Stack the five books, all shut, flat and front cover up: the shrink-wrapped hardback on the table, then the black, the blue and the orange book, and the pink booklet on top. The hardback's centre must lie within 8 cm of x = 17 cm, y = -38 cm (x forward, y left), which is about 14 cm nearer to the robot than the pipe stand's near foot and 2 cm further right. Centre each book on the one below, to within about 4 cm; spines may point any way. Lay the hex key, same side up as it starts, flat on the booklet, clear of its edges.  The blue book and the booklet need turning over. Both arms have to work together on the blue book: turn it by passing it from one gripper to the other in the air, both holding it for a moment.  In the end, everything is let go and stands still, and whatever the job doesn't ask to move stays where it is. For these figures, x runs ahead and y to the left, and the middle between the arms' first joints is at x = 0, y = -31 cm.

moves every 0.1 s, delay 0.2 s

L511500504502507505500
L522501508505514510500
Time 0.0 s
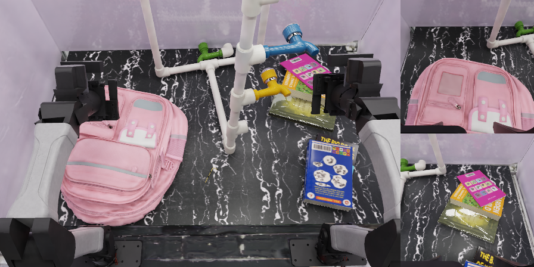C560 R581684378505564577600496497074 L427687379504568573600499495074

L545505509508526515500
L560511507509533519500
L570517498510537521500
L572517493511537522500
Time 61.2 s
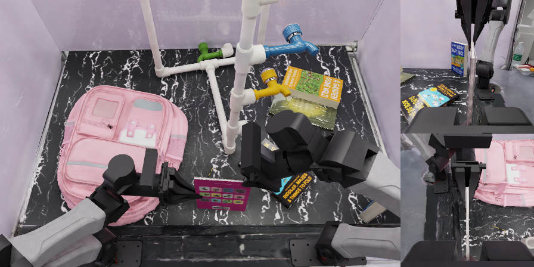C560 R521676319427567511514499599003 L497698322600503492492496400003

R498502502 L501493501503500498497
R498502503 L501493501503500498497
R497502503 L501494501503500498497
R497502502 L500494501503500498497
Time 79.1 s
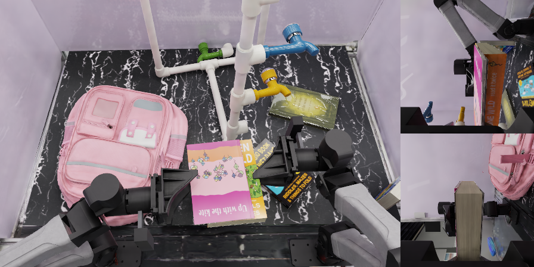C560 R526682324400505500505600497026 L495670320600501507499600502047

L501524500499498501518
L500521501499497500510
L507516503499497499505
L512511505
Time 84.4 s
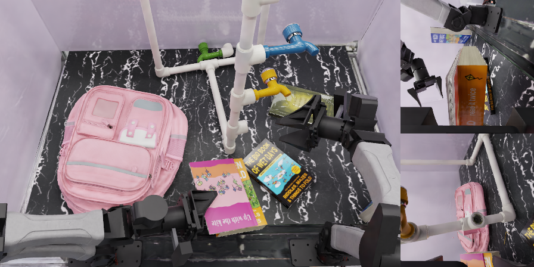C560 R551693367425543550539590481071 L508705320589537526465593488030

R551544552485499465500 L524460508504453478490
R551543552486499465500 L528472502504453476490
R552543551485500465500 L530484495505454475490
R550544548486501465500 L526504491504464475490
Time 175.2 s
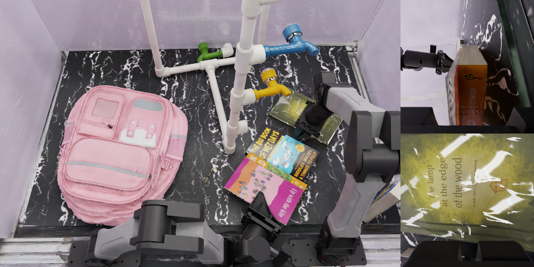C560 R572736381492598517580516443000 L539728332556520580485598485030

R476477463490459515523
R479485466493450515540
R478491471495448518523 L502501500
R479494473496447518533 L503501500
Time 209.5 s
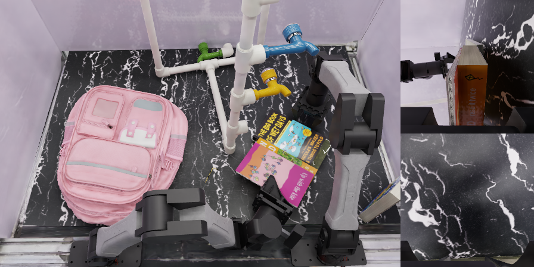C560 R580737392511599497581490442050 L548724342557521579485598485030

R495496512503500504500
R496495515504500503500
R498495517505501503500
R499495519505501503500
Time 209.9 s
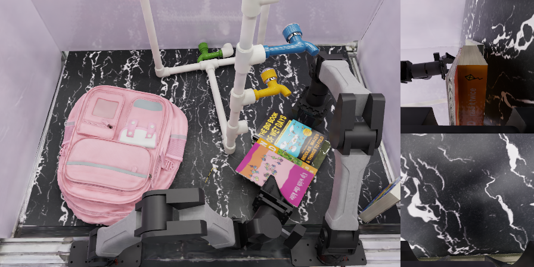C560 R580736392510599496581490442050 L548724342557521579485598485030

R500496521506501503500
R500498521506501503500
R500502522507501503500
R500505522507501503500
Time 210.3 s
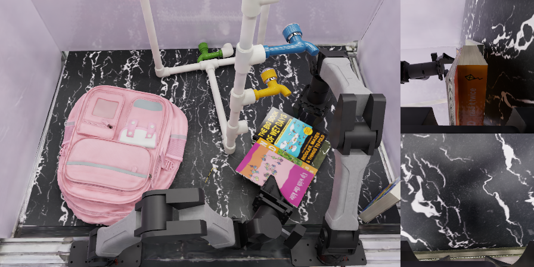C560 R580733392510599495581489442050 L548724342557521579485598485030

R500506522507501503500
R500506522507501503500
R500506522507501503500
R500506522507501502500
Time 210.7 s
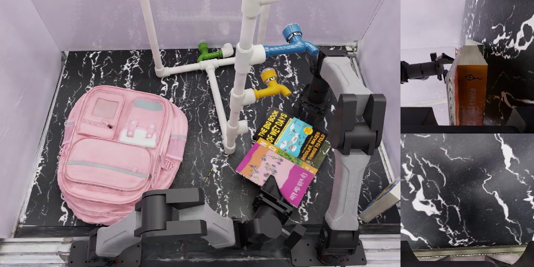C560 R580732392509599495581489443050 L548724342557521579485598485030

R500504522508501501500
R501501520509501500500
R502499517508501499500
R503499515507501498500
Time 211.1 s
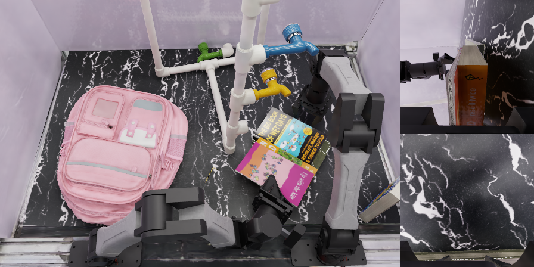C560 R579734393506600494581492443050 L548724343557521579485598485030

R504499511505501498500
R504498508504501498500
R503498504502501498500
R502498502
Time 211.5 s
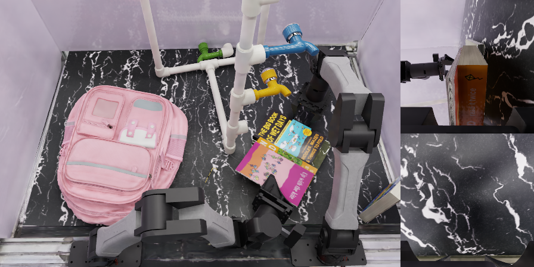C560 R579734396506600499581495442050 L548724343557521579485598485030

R502498500
R502498499
R501500498
R501500498
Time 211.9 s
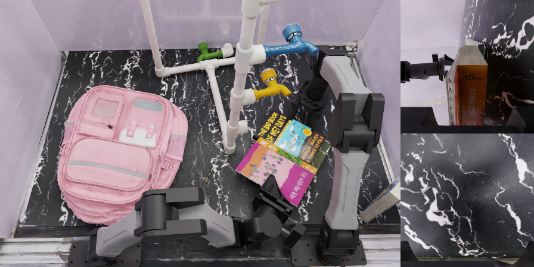C560 R579734397506600501581495442050 L548724343557521579485598485030

R501500498
R500500498
R500500498
R500500498
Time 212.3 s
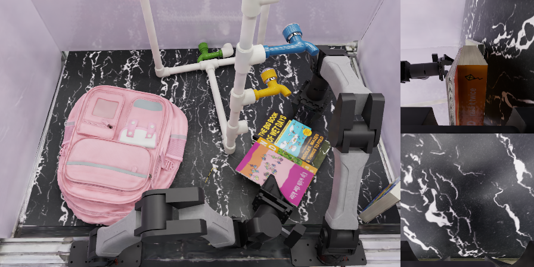C560 R580734397507600501581495442050 L548724343557521579485598485030

R500500498
R502487501506500495500 L492496492500499501490
R504475504512500490500 L485491485500498502490
R504463501515500488500 L480479481500498503490
R501452501517498488500 L481467478500498503490
R513441488514497490505 L486456478500500501490
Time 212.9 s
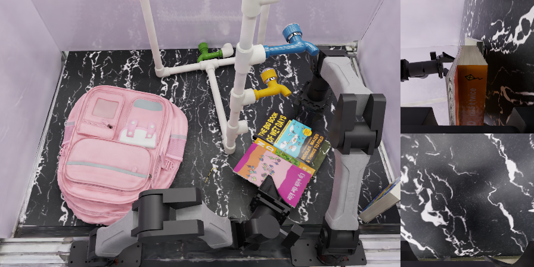C560 R581731395514599504580491441050 L544723340556523579482597484030

R528436472508498492505 L488451480500500500490
R538435457504499493508 L477459480499507501490
R544435447502499493505 L465470479497514505490
R543441438501499494507 L452486479497519509490
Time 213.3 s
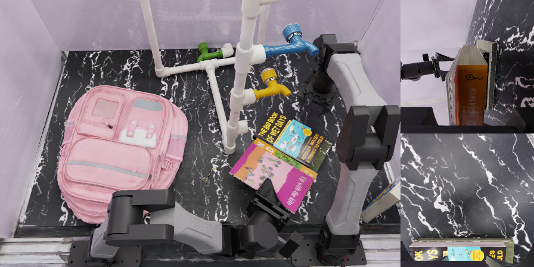C560 R585710392521596519581494441056 L541706333560521577485598484030

R538446433500498494500 L452494478496522510490
R535455428500499496505 L454496481496524510490
R534462426501499497500 L456495483497526509490
R531471420502500498500 L457491488498525507490
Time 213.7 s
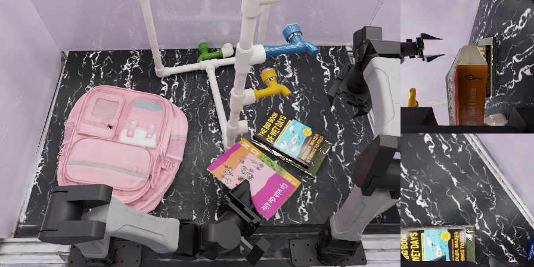C560 R599690374528593525578493438063 L522699327571528564478596483030

R527476418503501499500 L458489491498524506490
R517484416504501499500 L459492492500523505490
R509490416506501499500 L460497489501523504490
R497500415506501497500 L463505484503522503490
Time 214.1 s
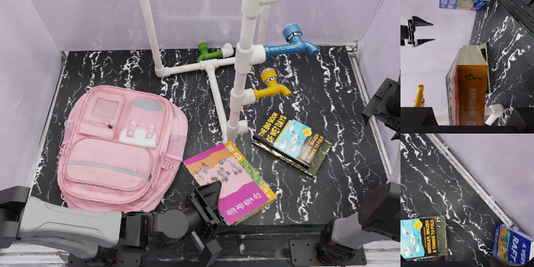C560 R611679348535589528571494430065 L504691325584527548477596485030

R488506416506502495500 L465510480503522502490
R482511433505503494500 L475508482504517500490
R482514449504504495500 L482502487504512498490
R488512476 L496501490503509499490
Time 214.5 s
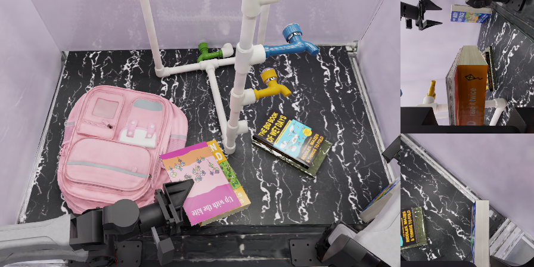C560 R611678318546583531561496421065 L489689323592519535483598491030

R493510492500497501500 L503502493502507502490
R497508503499495503500 L507503494502506503490
R498507504499495503500 L507500495501505502490
R499506504499496502500 L507497496502504500490
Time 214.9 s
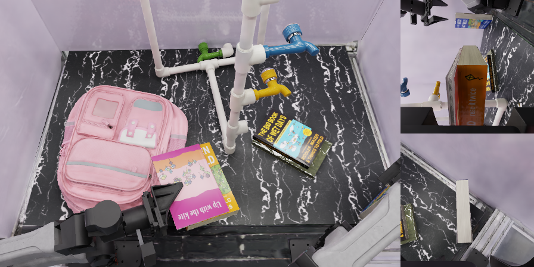C560 R607680311550581531558495419065 L486689321593518532483598493030

R499506503499496502500 L506495497502503499490
R499505503500497502500 L505494498502502498490
R500503503 L504493499501501497490
R500500502 L503492500501501497490
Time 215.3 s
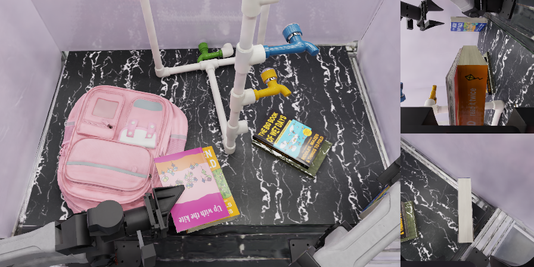C560 R607681312548582532561496421065 L487691321593520530480598494030

L502492500501501497490
L501493500
L500495500
R502499500 L500497500
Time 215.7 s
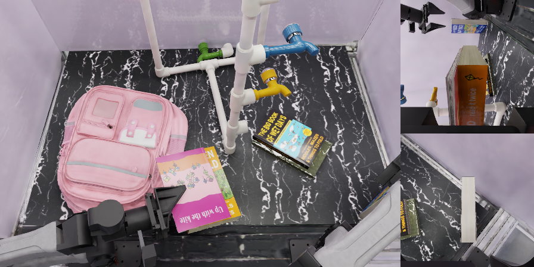C560 R607681312546582533562496422065 L487690320594519528482598495030

L499498501
hold
hold
hold
